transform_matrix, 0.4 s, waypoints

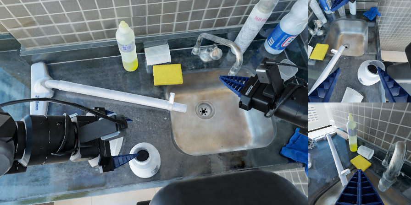R 398 -200 396, 65 64 -41, 70 -71 1, 0. L 258 77 429, 7 -76 -65, -100 -9 0, 80. Camera 152 32 945, 34 -4 -94, -13 -99 0
right matrix: 0.285 0.704 0.651 0.398 0.292 -0.710 0.641 -0.200 0.913 0.007 -0.408 0.396; gripper: 0.000
left matrix: 0.057 -0.996 0.069 0.258 -0.644 -0.089 -0.760 0.077 0.763 -0.001 -0.646 0.429; gripper: 0.080

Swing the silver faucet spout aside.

right matrix: 0.352 0.593 0.724 0.433 0.259 -0.805 0.533 -0.249 0.899 0.000 -0.437 0.398
left matrix: -0.026 -1.000 -0.016 0.220 -0.639 0.029 -0.769 0.087 0.769 -0.010 -0.639 0.423; gripper: 0.079
